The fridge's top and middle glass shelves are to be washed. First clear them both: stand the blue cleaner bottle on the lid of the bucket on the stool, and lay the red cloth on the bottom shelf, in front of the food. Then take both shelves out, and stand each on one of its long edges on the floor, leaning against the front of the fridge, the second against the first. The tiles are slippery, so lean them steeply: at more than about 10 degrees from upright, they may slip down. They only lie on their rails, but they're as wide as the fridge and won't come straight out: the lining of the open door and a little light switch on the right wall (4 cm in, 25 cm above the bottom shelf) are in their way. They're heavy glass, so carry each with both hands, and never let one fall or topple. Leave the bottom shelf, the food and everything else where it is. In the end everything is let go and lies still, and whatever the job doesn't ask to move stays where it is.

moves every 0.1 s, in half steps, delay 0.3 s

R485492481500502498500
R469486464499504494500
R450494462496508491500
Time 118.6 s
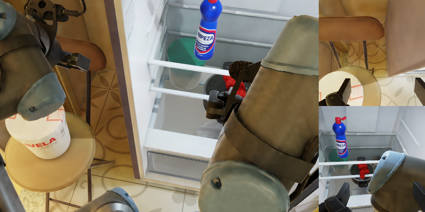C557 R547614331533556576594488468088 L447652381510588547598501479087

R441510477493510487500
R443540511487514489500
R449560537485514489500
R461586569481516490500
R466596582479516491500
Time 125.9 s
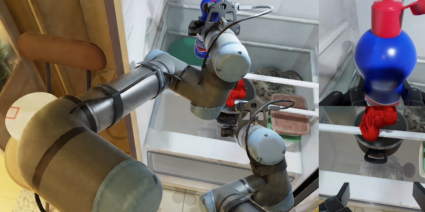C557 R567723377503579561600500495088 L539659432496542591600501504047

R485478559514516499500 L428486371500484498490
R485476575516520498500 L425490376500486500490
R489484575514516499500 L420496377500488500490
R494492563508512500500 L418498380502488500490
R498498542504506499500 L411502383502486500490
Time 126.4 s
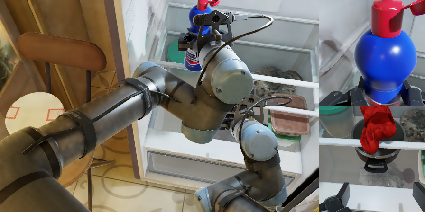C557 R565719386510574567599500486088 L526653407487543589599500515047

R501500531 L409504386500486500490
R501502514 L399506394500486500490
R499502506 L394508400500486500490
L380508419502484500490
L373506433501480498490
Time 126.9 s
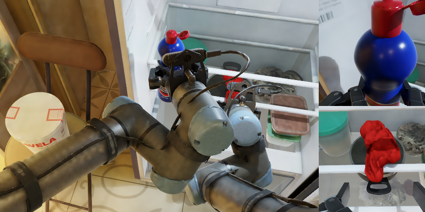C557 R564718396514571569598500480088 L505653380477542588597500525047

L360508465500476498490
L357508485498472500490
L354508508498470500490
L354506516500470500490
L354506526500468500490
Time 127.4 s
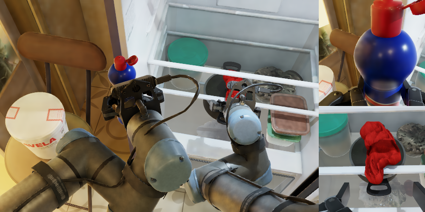C557 R564718396514571569598500480088 L475656368463542583591500541047

L355508530500468500490
L357508532500468500490
L357508532502470500490
L359512531500472500490
L358520534500472500490
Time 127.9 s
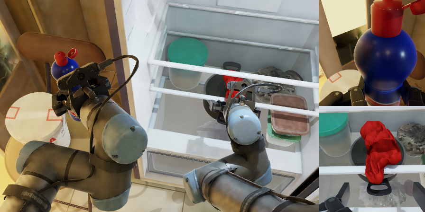C557 R564718396514571569598500480088 L441657373443543570578500563047

L381528528500478500490
L405532523500482500490
L447536512500492500490
L473540506
L494534501
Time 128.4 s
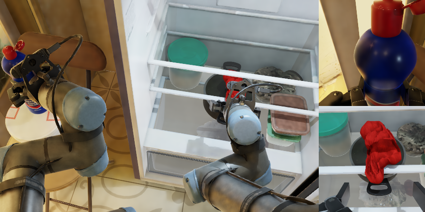C557 R564718396514571569598500480087 L413662380430542558564499577047

L496524501
L500510500
L500504500
hold
hold
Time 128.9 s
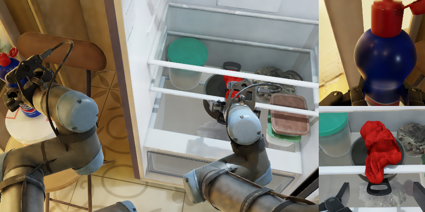C557 R564718396514571569598500480087 L409668380430542557563500578047

L500502500
L500504500
L500506500
L500506500
L500506500
L500506500
L500506500
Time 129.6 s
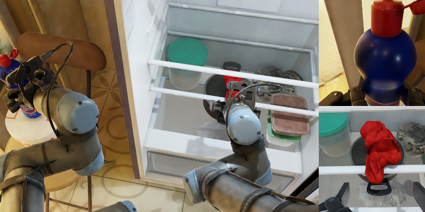C557 R564718396514571569598500480087 L409669380430542557563500578047

L500506500
L500506500
L500508500
L500506500
L500500500
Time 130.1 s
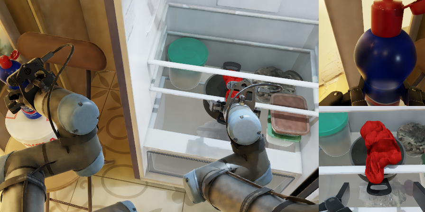C557 R564718396514571569598500480087 L409670380430542557563499578047

hold
L500498500
hold
hold
hold
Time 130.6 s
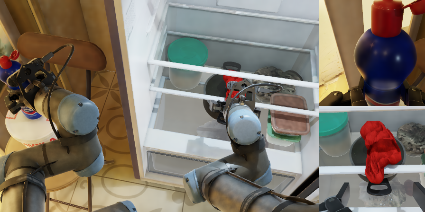C557 R564718396514571569598500480087 L409670380430542557563499578047

hold
R506490509 L500500500500500500540
R512480518502498500500 L500500500502500500540
R522472534 L502500500502500500540
R526472541504496499500 L503500497500500500533
R526496549 L516500488500500500520
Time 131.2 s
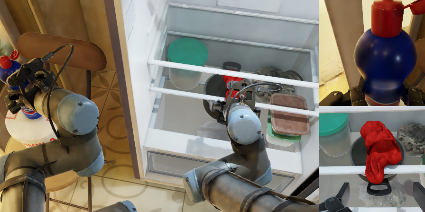C557 R565717398514571569598500481087 L409670380430542557563499578055

R521518553 L526496479500500500507
R515542556 L547494462
R514548558 L558494451
R510548551 L558494451
R510540543 L550494461
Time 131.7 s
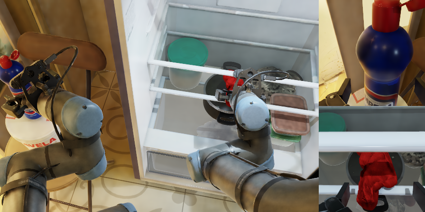C557 R570718408513570570598500483087 L413669377430542557563499578088

R507526529 L528498479
R507520523 L512498491
R503508514
R502504508
R502498501
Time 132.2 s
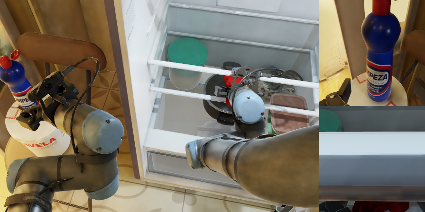C557 R571727417513570570598500483087 L423668369430542557563499578088

hold
hold
hold
hold
hold
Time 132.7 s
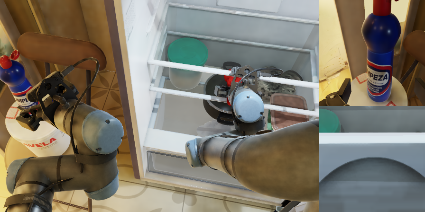C557 R572727418513570570598500482087 L423668369430542557563499578088

hold
R500498500500500500460
R500498500500500500460
R500498498500500500460
R500498498500500500460
R500498498500500500460
R500500498500500500460
R500500498500500500460
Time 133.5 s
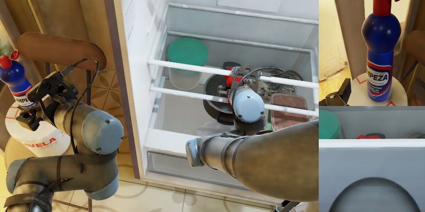C557 R572727418513570571598500483062 L423668369430542557563499578088

hold
hold
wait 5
R494488477
R491476455
R480456416502498500490
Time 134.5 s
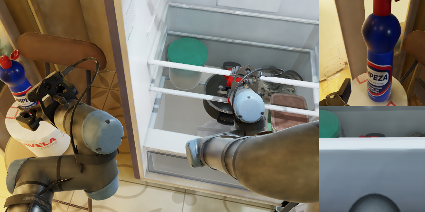C557 R572727418513570571598500482062 L423668369430542557563499578088

R475448395502496501490
R455464381504482501490
R442486386504468501490
R422528405502450501490
R415550426502442501490
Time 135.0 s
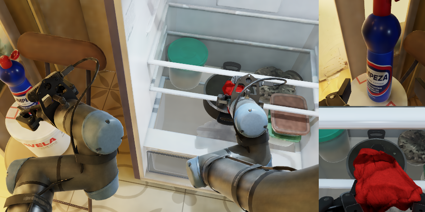C557 R567718399510569572599501486062 L423668369430542557563499578088

R417588462498440500490
R423606487497442497490
R438622517495450497490
R444622532497454497490
R463626544500462498490
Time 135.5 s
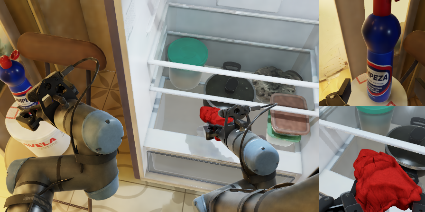C557 R548732384478569569596501529062 L423668369430542557563499578088

R472628548500464500490
R489612542500476500490
R500592535500486500490
R505564521
R505552513
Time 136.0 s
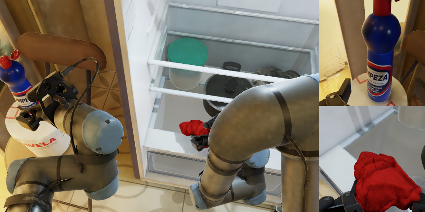C557 R539760393458570558582501558061 L423668369430542557563499578088

R501532506
R503526503500500500460
R503512503500500500460
R502508501500500500460
R502502501500500500460
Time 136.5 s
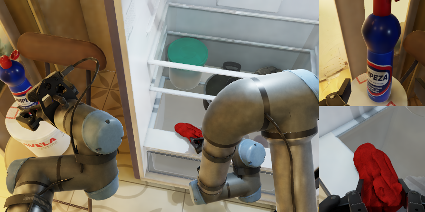C557 R539771396457570558581500559049 L423668369430542557563499578088

hold
hold
hold
hold
hold
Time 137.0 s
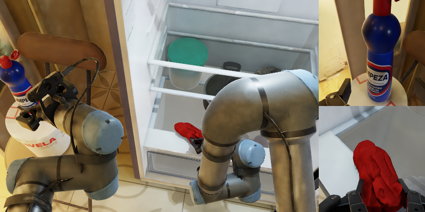C557 R540772396457570558581500559049 L423668369430542557563499578088

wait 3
R500498498500500500529 L500500500500500500460
R500496498500500500529 L500502500500500500460
R503484495500500500529 L501502498500498500460
R506470492500500502523 L504504493500498500469
R514442480502500500511 L514502490500500500485
R520424471 L522498489499504502493
R537400458510498489500 L553504491492518516500
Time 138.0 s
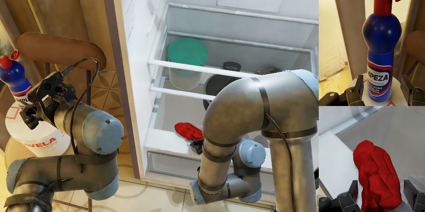C557 R540770395457570557581501559078 L423668369429542557562499578047

R554392452516494480500 L581512493486532528500
R563398462522492472500 L602520498481544540500
R564410477522492470500 L603520500479546542500
R561422490523492468500 L608520505478546544500
R560424492525492467500 L608520505480546544500
